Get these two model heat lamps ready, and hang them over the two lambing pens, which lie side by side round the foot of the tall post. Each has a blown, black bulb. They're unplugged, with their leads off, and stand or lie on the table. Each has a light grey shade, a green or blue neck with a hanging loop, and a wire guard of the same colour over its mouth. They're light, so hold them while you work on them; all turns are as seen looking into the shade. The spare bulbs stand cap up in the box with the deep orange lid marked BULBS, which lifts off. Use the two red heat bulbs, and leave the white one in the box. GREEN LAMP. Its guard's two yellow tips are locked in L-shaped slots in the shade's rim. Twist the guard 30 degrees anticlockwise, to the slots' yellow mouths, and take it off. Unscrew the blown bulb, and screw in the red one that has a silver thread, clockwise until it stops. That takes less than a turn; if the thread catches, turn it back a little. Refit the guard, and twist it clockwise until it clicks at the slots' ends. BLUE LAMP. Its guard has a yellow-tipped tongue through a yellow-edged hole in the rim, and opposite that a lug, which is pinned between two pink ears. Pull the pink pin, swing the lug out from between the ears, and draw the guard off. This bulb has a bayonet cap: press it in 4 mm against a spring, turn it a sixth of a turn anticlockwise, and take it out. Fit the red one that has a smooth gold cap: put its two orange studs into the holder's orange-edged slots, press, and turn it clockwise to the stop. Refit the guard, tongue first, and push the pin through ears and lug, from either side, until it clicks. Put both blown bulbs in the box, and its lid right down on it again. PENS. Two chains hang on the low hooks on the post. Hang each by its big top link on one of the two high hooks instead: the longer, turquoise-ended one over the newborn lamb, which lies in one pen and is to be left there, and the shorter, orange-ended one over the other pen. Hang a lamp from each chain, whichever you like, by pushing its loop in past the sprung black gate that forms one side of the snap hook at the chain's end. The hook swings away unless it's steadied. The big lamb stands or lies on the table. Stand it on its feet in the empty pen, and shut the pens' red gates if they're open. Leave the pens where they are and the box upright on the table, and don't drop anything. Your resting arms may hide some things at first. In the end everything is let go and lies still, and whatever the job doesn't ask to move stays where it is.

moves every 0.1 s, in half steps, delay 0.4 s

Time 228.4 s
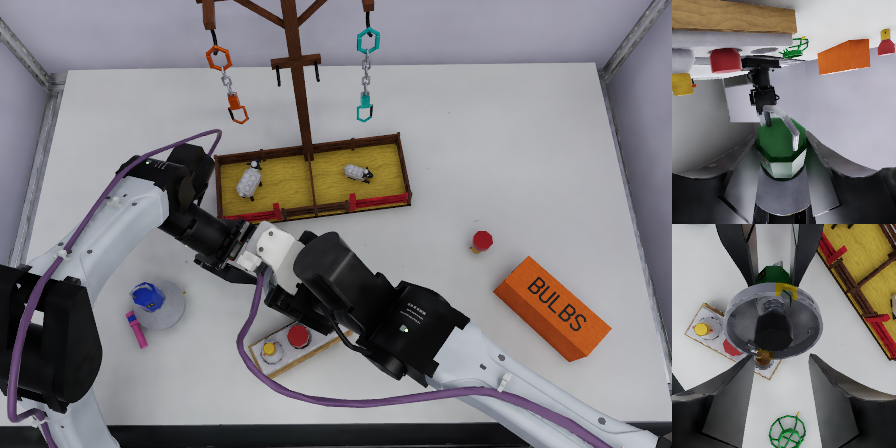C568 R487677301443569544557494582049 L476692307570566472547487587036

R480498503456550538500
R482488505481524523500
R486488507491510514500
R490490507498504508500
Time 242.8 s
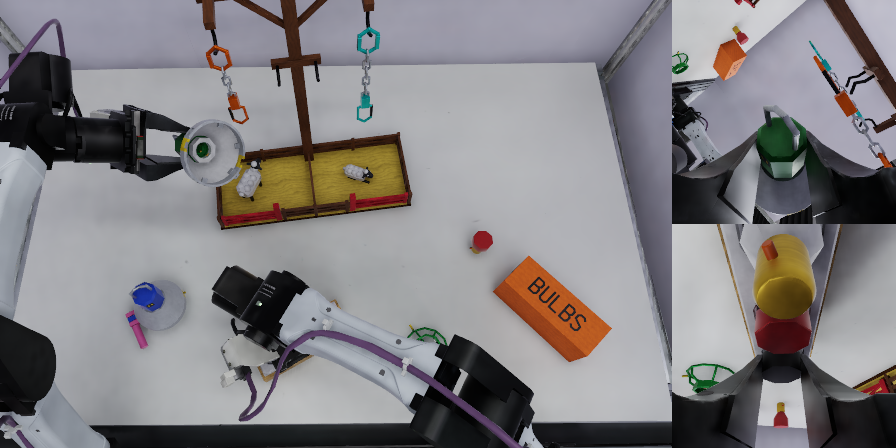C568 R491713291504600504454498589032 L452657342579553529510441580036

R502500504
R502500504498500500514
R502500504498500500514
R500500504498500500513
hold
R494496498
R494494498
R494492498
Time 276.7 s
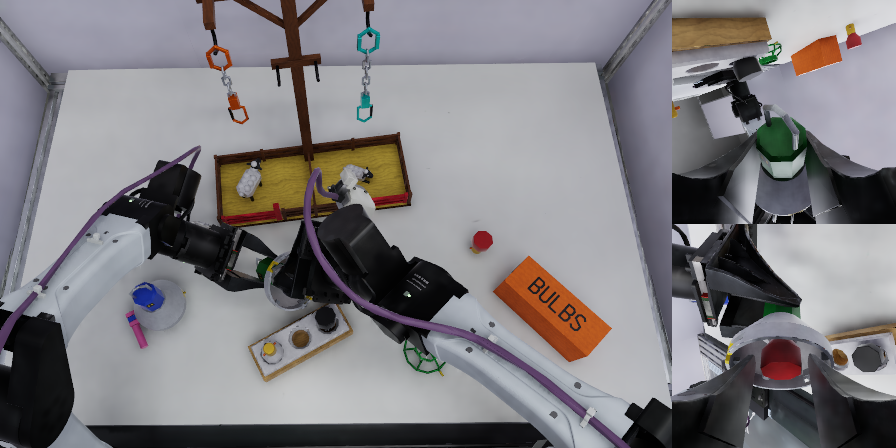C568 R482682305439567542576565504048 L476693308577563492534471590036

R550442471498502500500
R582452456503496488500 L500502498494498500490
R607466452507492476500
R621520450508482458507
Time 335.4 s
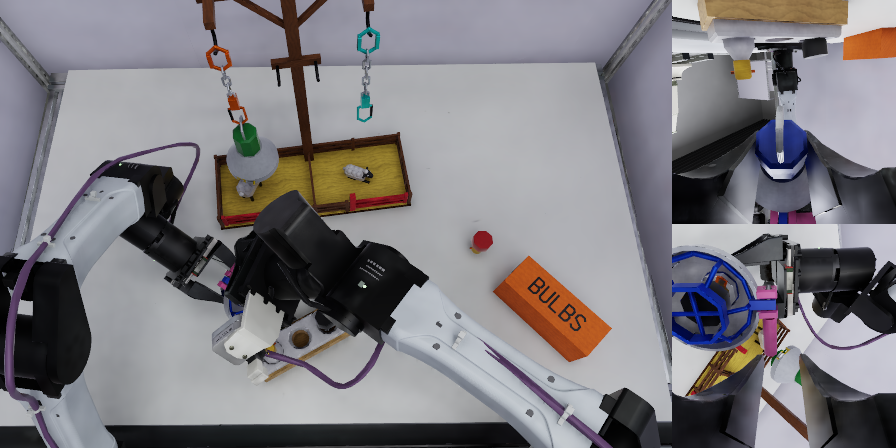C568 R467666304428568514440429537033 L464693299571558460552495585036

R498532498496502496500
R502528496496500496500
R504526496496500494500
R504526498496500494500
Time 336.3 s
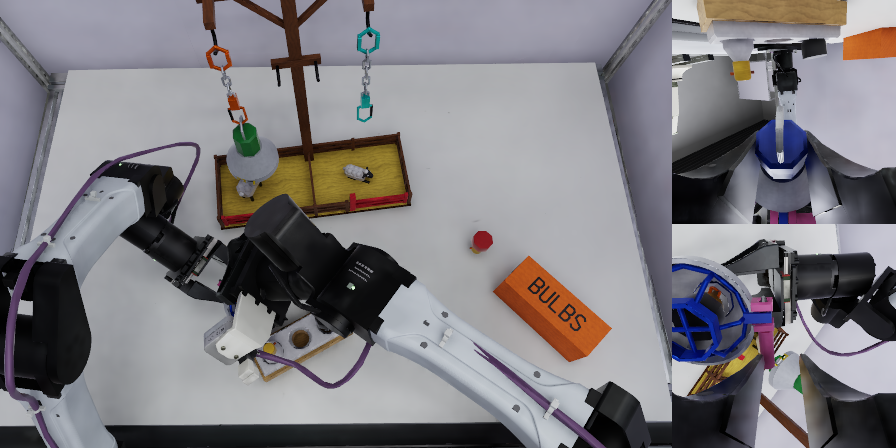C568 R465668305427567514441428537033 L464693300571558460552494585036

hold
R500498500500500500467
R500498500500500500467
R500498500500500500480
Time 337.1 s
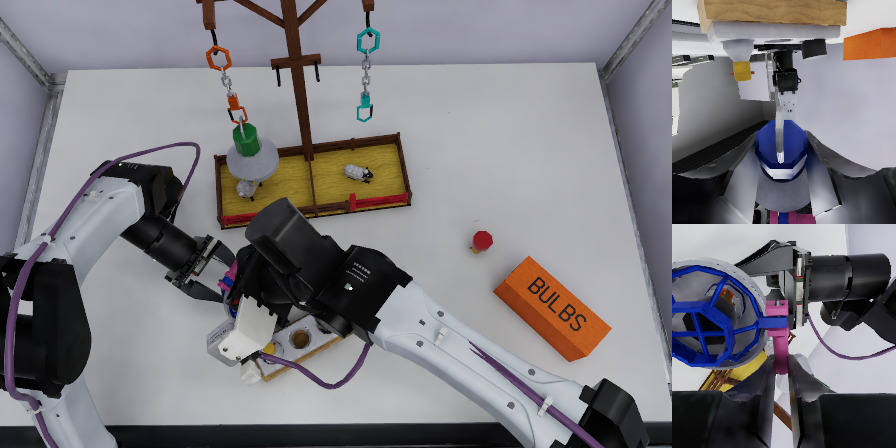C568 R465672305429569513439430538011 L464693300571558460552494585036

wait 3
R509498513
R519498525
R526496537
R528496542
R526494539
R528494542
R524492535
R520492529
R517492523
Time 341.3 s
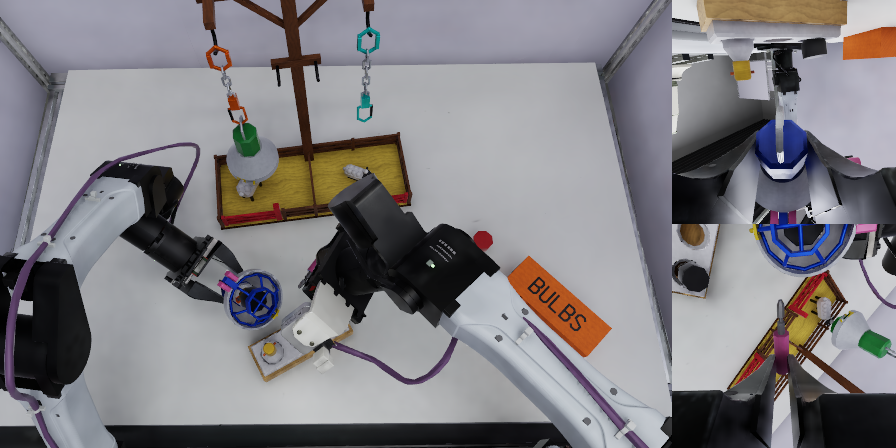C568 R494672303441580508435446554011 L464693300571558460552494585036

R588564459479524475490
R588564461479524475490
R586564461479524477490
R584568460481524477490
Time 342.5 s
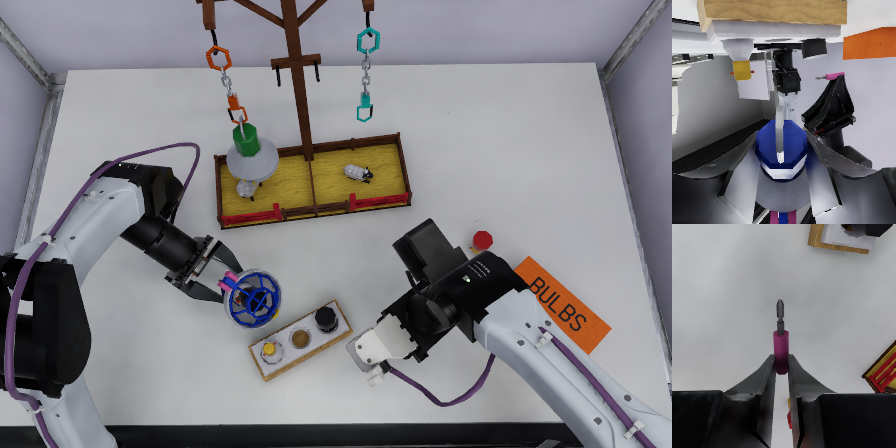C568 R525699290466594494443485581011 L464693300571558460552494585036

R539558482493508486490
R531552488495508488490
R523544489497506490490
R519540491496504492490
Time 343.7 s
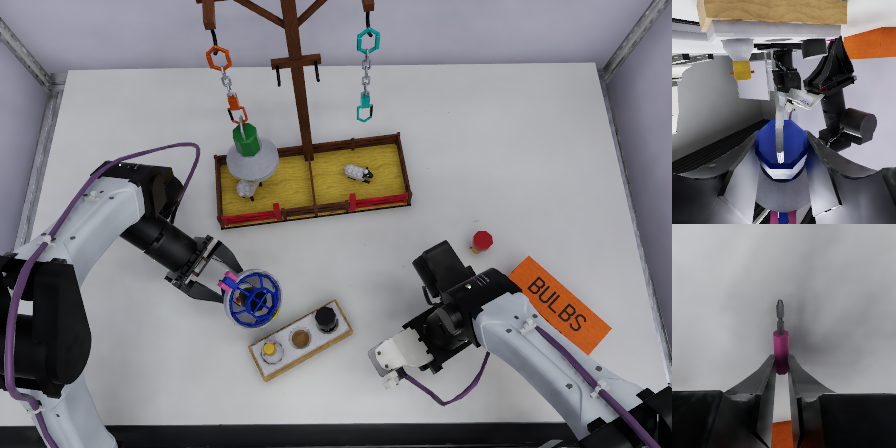C568 R537719285475596488451498587011 L464693300571558460552494585036

R519514485495504490490
R519514483495504490490
R517512485494502492490
R513508487496502494490
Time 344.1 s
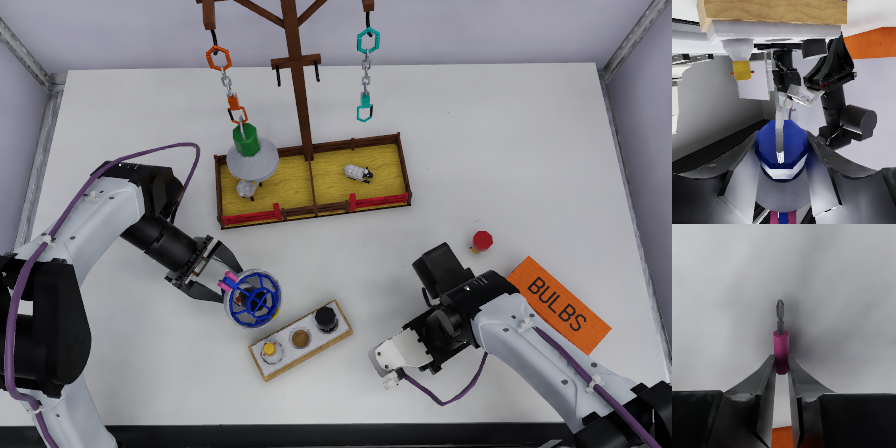C568 R537721285475596488451498587011 L464693300571558460552494585036

R506504494
R504502494
R500500496
hold
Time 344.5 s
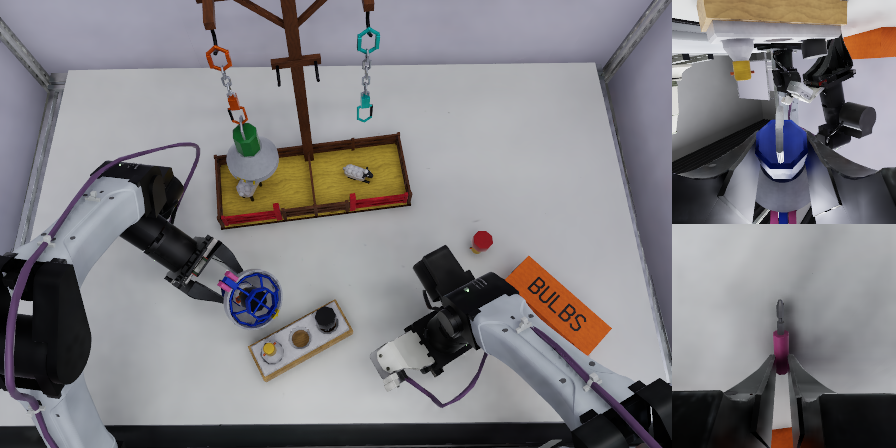C568 R538722284477597487451500587011 L464693300571558460552494585036

hold
R500500498498500500520
R500500498498500500520
R500500498500500500517
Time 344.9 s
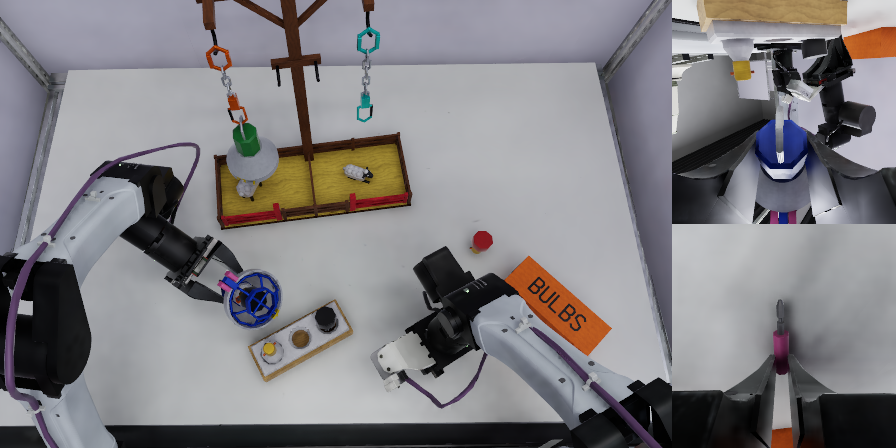C568 R539723284478597487452501588011 L464693300571558460552494585036

hold
hold
hold
hold
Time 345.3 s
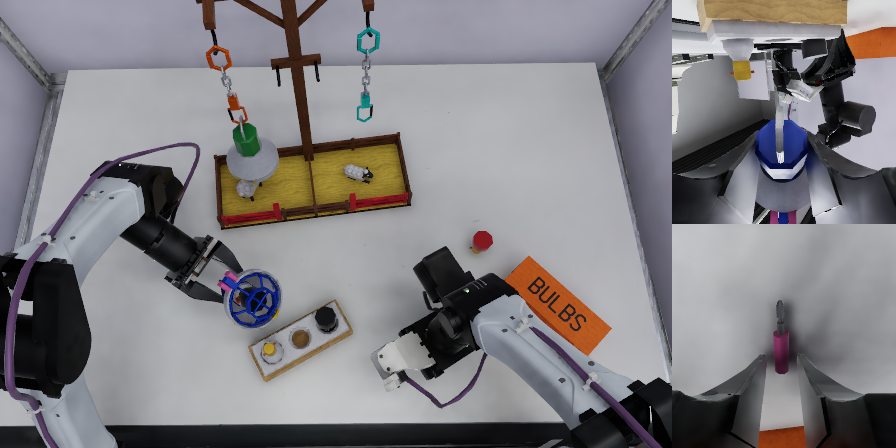C568 R539723284478597487452501588029 L464693300571558460552494585036

R500460500
R500422498
R468388502508512500506
R435368513520526503506
R405374507526542507510
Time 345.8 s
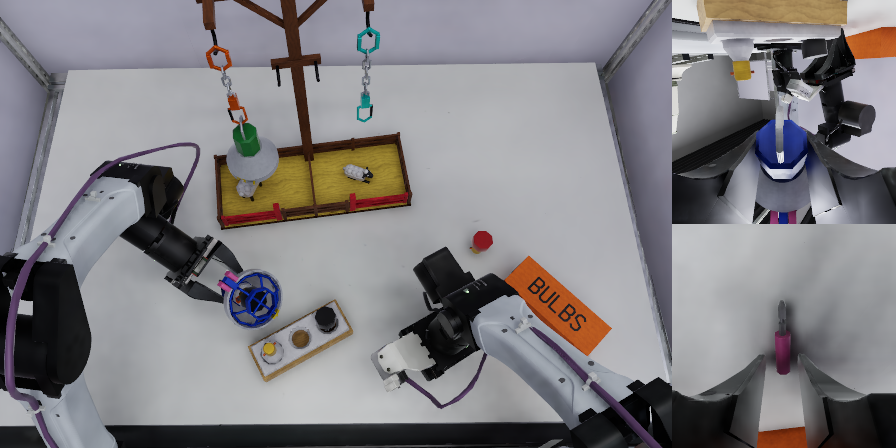C568 R539723283479597486452502588030 L464693300571558460552494585036

R396388500524558509506
R392394504523570517515
R387392512525578525512
R381386518524580537514
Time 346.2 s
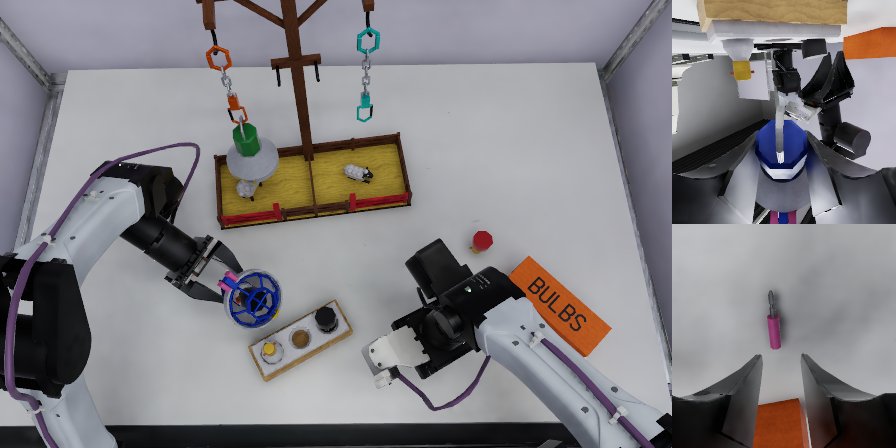C568 R534709284478597492456497590036 L464693300571558460552494585036

R377382521523582547506
R368378525519580559506
R362378527514578567500
R358376528508574575500
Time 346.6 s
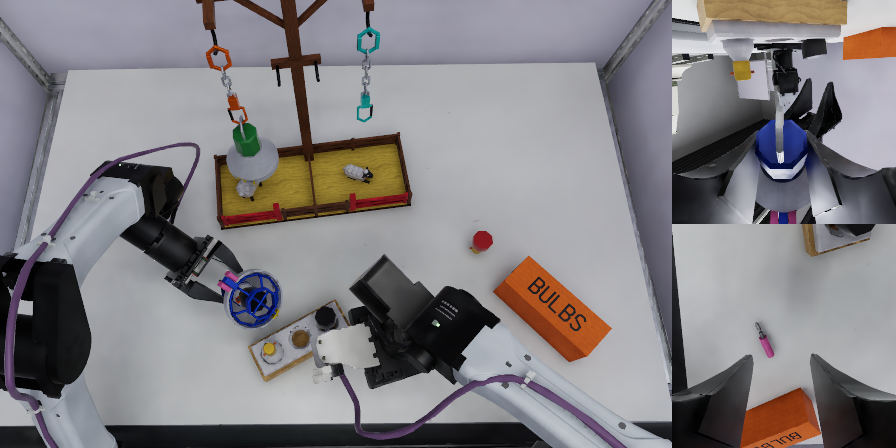C568 R518695282473596507481488597053 L464693300571558460552494585036

R354376528502570580500
R358410538500558572500
R361442547499546562500
R396462542504530546500
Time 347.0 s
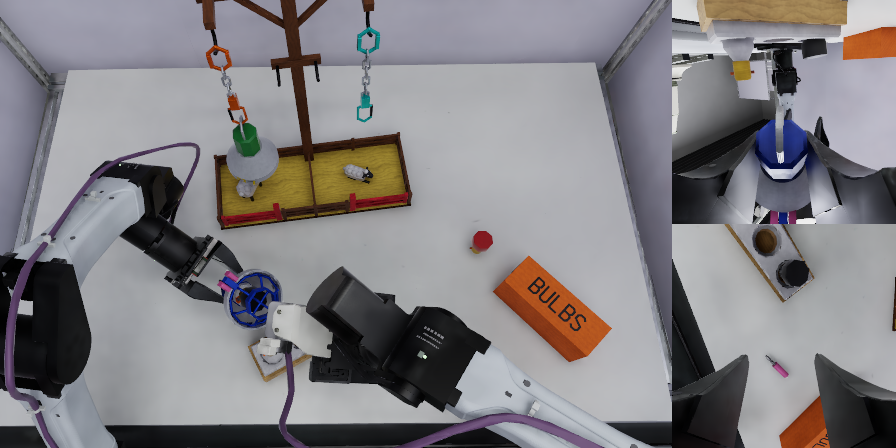C568 R501681283459588524518482597059 L464693300571558460552494585036

R426464534506518534500
R451450525510510529500
R461448520513506525500
R465450518513504521500
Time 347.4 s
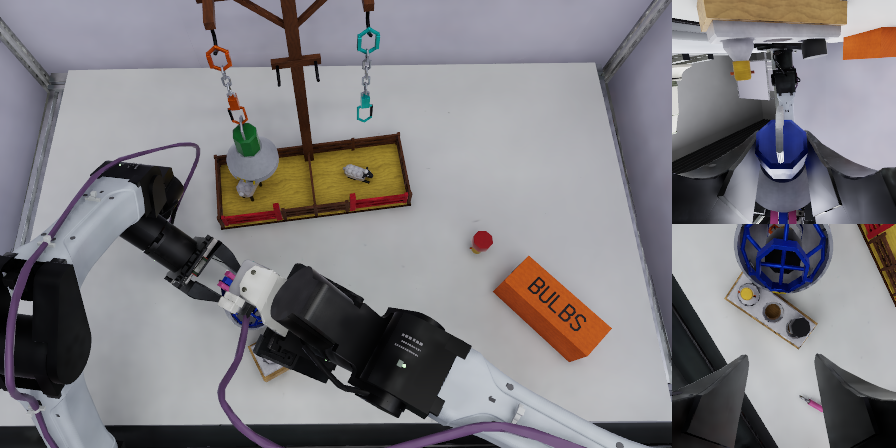C568 R485674286447578534546493589059 L464693300571558460552494585036

R467450518515502521500
R469454516513502519500
R475462515511500515500
R485472509507500510500
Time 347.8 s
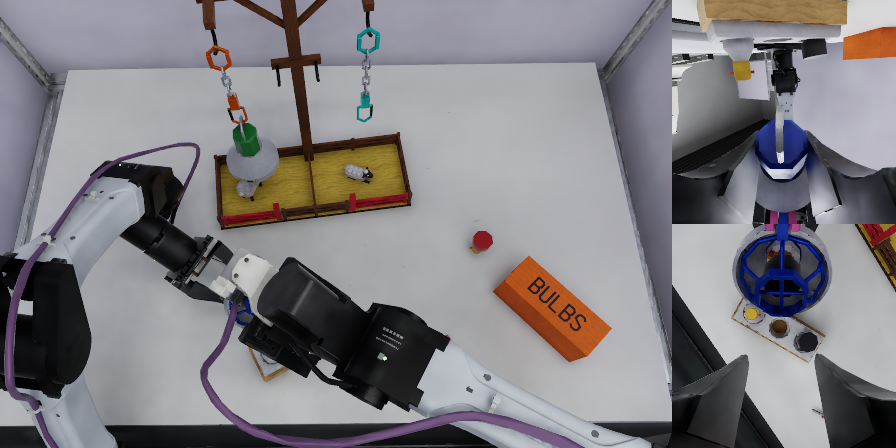C568 R482674287446576535551497586059 L464693300571558460552494585036

R494484506504500506500
R500494500
hold
R504500498
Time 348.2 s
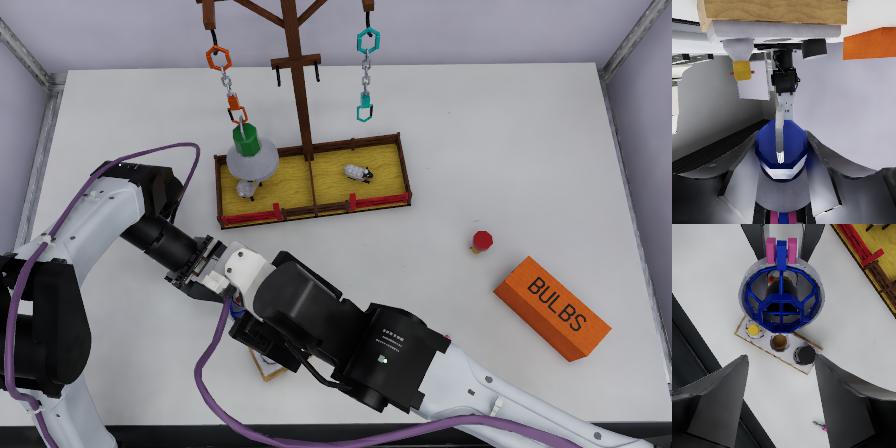C568 R478670289441570539552496585059 L464693300571558460552494585036

R504500498
R504500498
R504500498
R504500498
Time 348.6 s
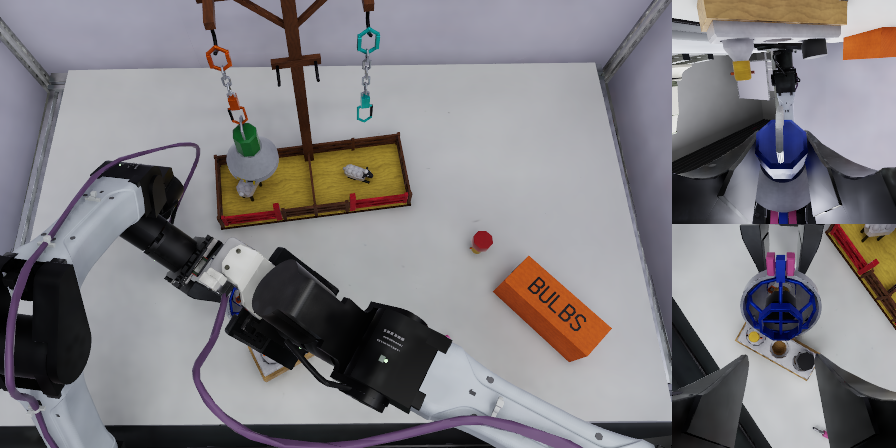C568 R477668290440569540553496585059 L464693300571558460552494585036

R502502498
R502504498
R502506498
R502506498
R502506498
R502506498
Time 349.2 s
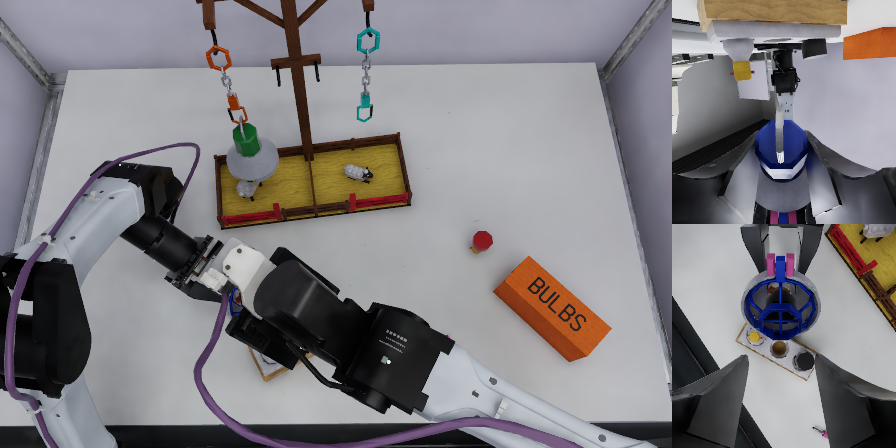C568 R477668290439568541553496585059 L464693300571558460552494585036

R502506498
R502504498
R494512504498500496500
R485520509498502496500
R477526515498504496500
R469530518496504494500
R471526518498504496500
R477516515
R485508509
R483508513
R479514517
R477516521
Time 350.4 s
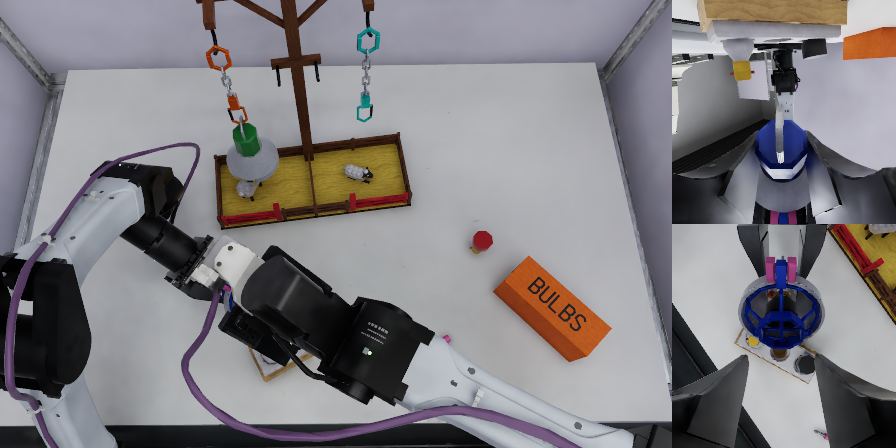C568 R475671291441571540553496585059 L464693300571558460552494585036

R477516519
R477516521
R477514521
R475516523
R477516523
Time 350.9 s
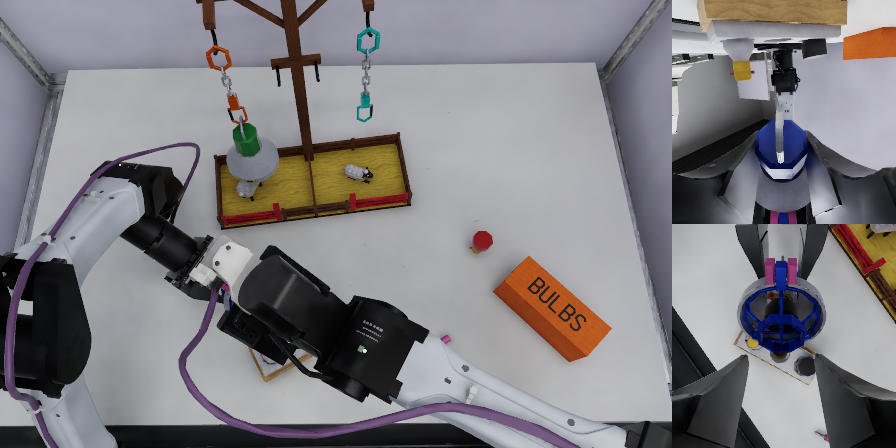C568 R474673291442571539553496585059 L464693300571558460552494585036

R481514521
R483508517
R485506515
R485506515
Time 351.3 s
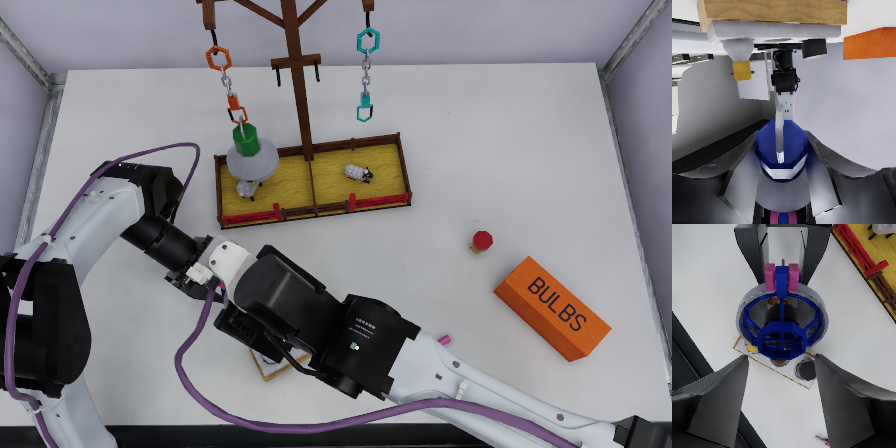C568 R473674292442571539553496585059 L464693300571558460552494585036

R485506515
R487506513
R491502510
R496496506
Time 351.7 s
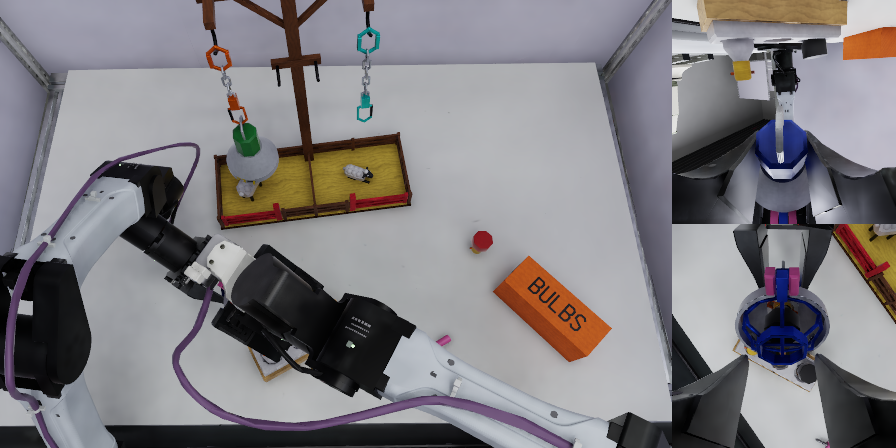C568 R472675293442571539553496585059 L464693300571558460552494585036

R498494504
R500496502
hold
hold
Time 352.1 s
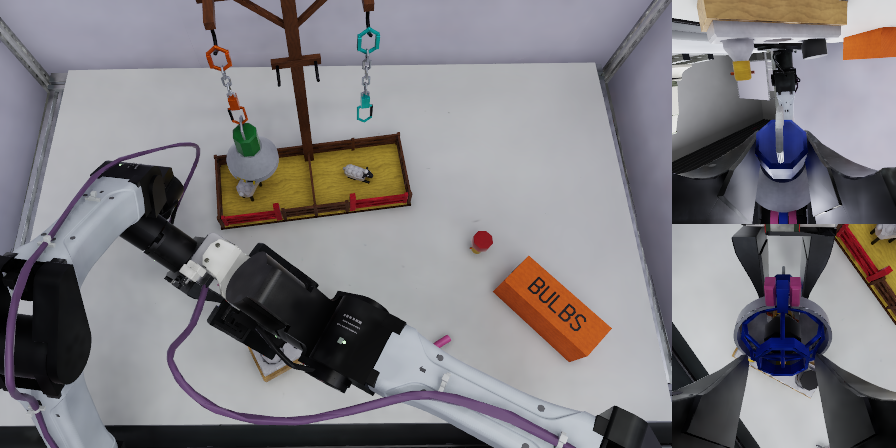C568 R470676294442571540553496585059 L464693300571558460552494585036

hold
hold
hold
hold
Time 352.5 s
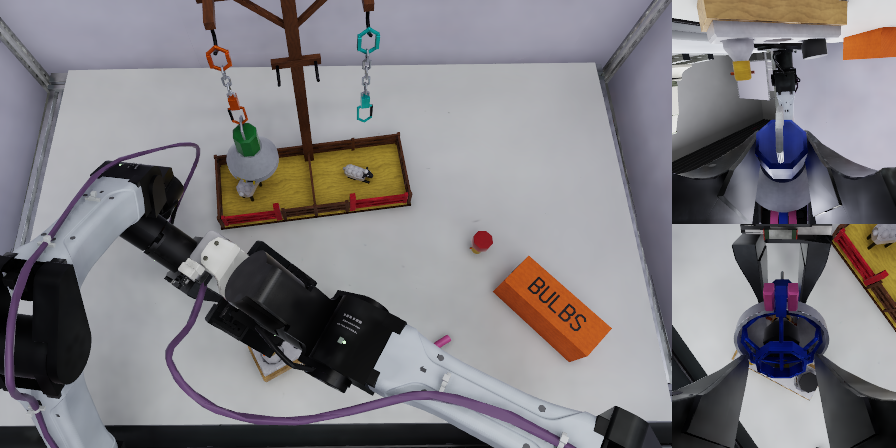C568 R470675294441570541553496584059 L464693300571558460552494585036

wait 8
R502502498498502500460
R502502498498502500460
R502502498498502500460
R502502498498500498460
R502502498498500498460
R502502498498500498460
hold
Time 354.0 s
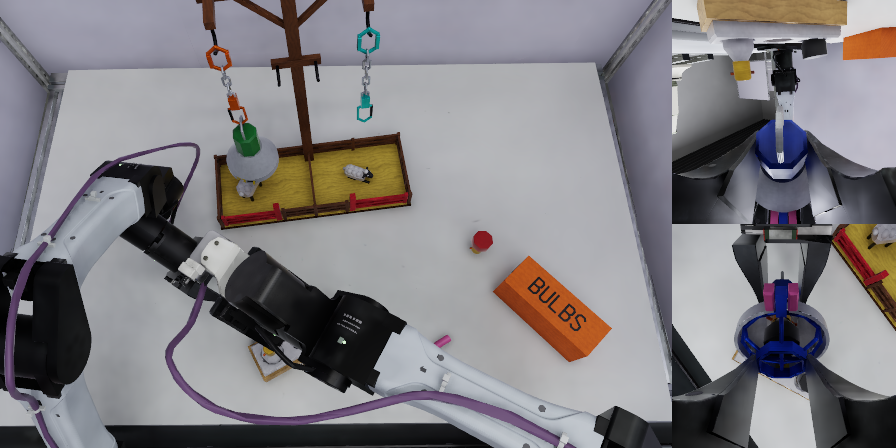C568 R470675294441570541554496584042 L464693300571558460552494585036

hold
hold
hold
hold
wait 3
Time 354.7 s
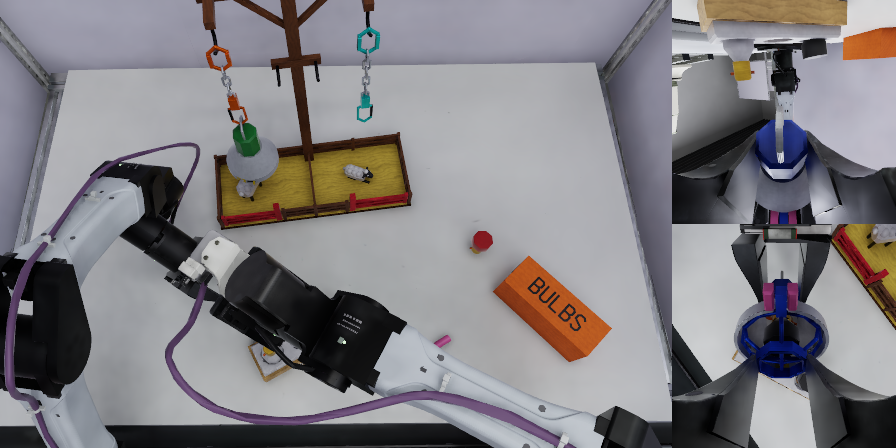C568 R470675294441570541554496584042 L464693300571558460552494585036

R504500494507498512490
R509498490515498523490
R513498487522496535490
R519490485526496539490 L504496500
R515484491524498533490 L502494500
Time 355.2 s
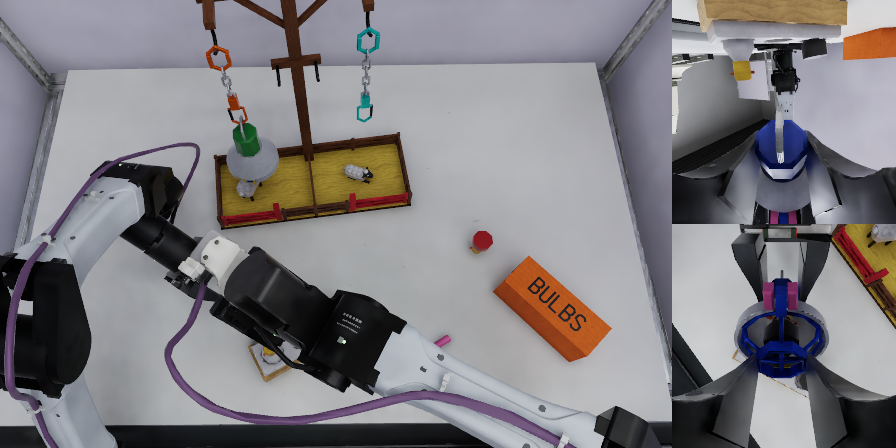C568 R470675294442570541554496584042 L464693300571558460552494585036

R506482494521498527490 L500494502
R498476500513498517490 L500494502
R492470504509498511490 L500496502
R492472504510498509490 L500496502
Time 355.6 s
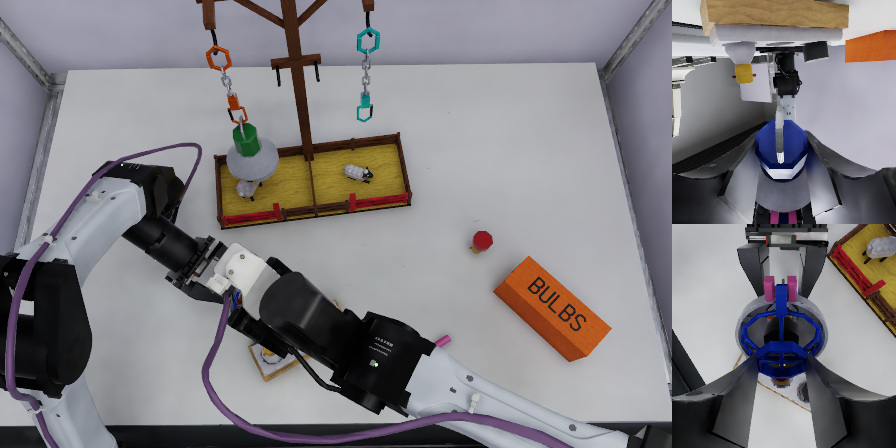C568 R472675293431557546554498584042 L464693299570559460553494584036

R492472504510498507490 L502496502
R494474504508498506490
R494474504508498506490
R494474504508498506490
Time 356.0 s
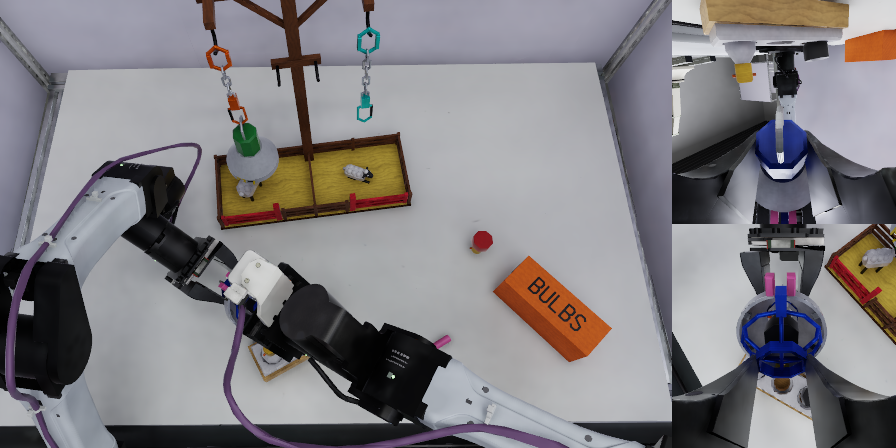C568 R473674292428551547554498584042 L464693299571558460553494585036

R494476504508498506490
R494476504508498506490
R494476504508498506490
R494478502508498506490
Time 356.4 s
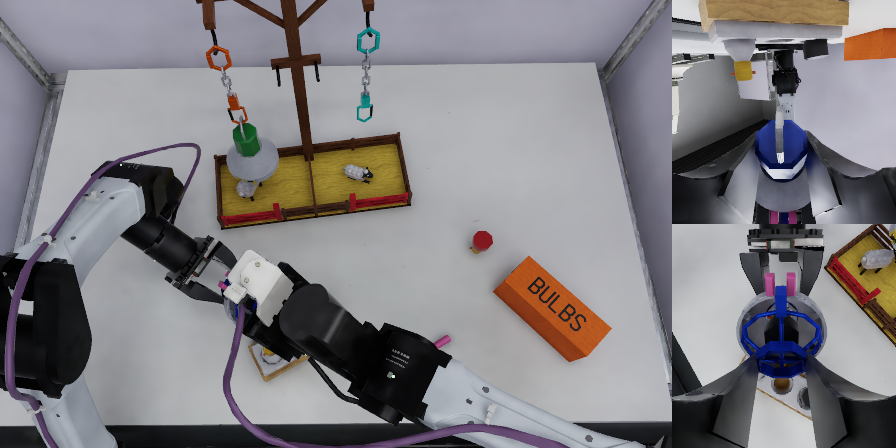C568 R473674292428551547554498584042 L464693299571558460552495585036

R494478502506500506490
R494480502506500506490
R494482502504500506490
R494486502504500506490
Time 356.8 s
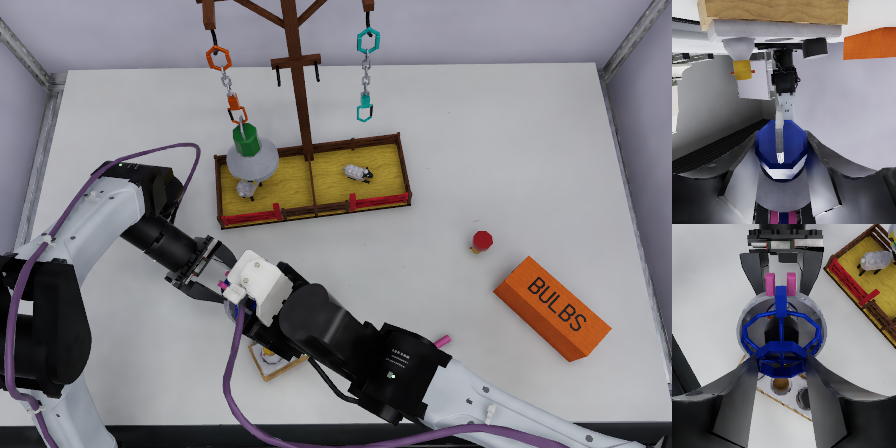C568 R473674292428551548554497584042 L464693299571557460552494585036

R498494500
hold
R502504498
R502508498
